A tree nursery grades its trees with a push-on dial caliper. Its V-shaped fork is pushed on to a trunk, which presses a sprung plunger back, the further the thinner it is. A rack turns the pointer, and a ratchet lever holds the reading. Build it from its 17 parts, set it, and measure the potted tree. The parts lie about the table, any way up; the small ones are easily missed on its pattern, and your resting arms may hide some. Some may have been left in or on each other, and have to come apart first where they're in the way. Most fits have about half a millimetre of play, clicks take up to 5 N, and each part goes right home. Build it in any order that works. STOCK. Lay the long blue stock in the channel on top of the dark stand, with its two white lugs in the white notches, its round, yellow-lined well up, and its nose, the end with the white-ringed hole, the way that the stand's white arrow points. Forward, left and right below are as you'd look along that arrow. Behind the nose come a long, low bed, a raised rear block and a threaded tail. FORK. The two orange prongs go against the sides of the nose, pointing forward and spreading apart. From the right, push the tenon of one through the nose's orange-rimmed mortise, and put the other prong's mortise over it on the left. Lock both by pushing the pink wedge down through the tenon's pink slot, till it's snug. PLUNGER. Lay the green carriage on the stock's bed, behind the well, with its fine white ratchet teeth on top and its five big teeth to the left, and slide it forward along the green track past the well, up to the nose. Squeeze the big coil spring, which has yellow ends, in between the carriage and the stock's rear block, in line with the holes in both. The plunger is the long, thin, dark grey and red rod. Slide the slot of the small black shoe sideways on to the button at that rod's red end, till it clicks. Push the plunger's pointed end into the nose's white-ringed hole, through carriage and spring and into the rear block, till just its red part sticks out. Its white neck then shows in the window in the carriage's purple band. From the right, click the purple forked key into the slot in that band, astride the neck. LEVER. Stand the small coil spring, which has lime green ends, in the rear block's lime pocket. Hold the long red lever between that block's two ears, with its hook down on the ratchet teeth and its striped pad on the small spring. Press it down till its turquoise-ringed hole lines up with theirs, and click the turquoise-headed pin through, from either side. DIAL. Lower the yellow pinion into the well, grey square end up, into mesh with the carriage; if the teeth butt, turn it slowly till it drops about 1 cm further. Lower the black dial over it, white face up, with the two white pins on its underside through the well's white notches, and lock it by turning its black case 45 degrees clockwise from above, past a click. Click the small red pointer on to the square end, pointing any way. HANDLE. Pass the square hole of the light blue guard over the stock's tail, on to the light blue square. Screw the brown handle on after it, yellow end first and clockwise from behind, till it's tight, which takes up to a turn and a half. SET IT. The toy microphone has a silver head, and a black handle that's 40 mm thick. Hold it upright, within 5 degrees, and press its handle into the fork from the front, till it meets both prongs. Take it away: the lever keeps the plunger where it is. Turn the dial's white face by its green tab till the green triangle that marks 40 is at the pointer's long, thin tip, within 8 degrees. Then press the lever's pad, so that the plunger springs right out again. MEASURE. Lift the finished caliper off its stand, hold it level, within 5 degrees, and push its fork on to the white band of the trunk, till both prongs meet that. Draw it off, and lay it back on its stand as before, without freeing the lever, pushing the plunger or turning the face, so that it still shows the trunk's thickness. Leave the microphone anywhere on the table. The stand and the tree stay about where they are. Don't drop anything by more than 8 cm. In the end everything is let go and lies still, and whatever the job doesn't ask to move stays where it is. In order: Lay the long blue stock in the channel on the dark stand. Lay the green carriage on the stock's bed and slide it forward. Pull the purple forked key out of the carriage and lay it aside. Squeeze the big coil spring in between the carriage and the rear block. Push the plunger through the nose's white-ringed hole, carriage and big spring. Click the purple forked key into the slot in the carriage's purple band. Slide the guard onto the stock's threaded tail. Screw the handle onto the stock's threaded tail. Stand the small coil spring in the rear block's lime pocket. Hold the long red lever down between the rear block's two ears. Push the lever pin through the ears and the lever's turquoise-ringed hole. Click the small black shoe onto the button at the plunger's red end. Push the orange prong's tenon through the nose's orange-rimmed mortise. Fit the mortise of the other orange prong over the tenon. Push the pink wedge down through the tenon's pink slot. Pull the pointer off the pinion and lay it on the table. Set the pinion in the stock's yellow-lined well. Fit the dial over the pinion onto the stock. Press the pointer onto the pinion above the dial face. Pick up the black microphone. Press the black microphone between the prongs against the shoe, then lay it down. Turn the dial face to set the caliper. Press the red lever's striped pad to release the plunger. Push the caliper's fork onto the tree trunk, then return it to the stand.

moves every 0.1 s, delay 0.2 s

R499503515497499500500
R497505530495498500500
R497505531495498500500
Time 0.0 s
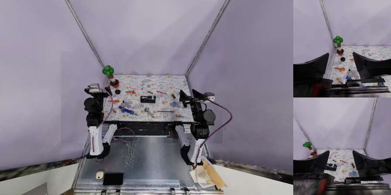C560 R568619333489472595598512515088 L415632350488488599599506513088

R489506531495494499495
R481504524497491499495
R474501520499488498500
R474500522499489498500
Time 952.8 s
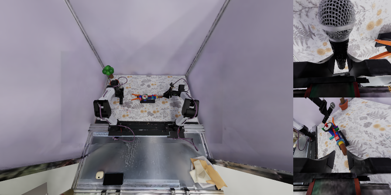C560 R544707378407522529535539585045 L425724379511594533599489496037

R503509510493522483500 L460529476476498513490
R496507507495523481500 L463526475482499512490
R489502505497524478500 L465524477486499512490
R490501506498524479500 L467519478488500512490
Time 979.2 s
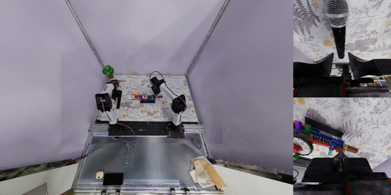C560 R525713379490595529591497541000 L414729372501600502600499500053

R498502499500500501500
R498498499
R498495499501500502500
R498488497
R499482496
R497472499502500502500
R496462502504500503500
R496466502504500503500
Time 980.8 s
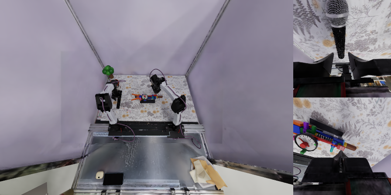C560 R524706380489595530591498541000 L414729372501600502600499500053

R499493499
R500494499
R500494499
R499495499
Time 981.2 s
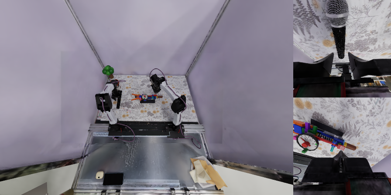C560 R524705380489595530591498541000 L414729372501600502600499500053

R499496500
R499498500
hold
hold
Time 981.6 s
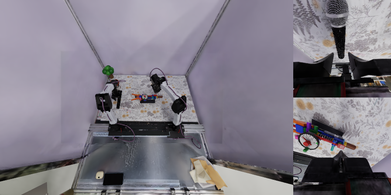C560 R524703380488594531591498541000 L414729372501600502600499500053

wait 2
R498501504502497503519
R496501506504494505519
R497502506505491507535
R500504505506489507520
R501506505506488506532
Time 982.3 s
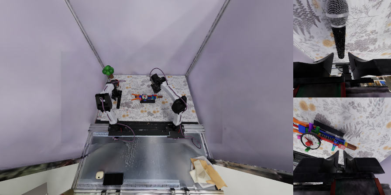C560 R523703380485593532590500543021 L414729372501600502600499500053

R502507507507488507520
R501508508508486508525
R500508508508484509513
R499506508510481511508
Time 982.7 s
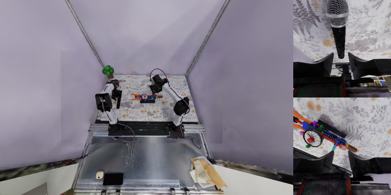C560 R522703379475591534586504551057 L414729372501600502600499500053

R498505508511478512500
R499506506512477514500
R499506505513476514500
R499506505513475515500
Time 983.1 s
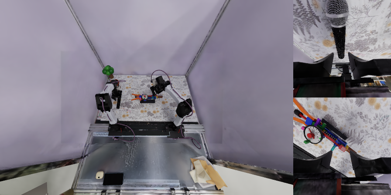C560 R523705379462586534577509563067 L414729372501600502600499500053

R498506504514475515500
R498506504514474516500
R498507502514474516500
R498506501514474516500
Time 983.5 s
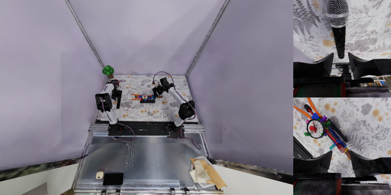C560 R525707379445577532563513577067 L414729372501600502600499500053

R498506500514474516500
R498506498513474516500
R499506496513474516500
R499508495512475516500
